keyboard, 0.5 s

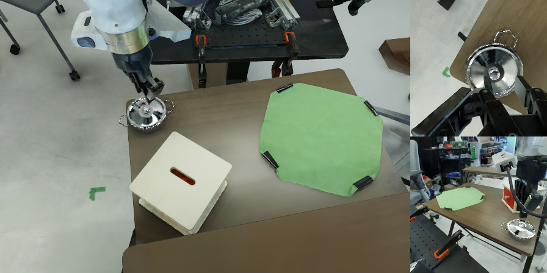R -135 536 392, 1 100 2, 67 1 -74, 36. Camera 642, 0 89 46, 100 -1 0

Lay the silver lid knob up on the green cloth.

> a2 f14 s1
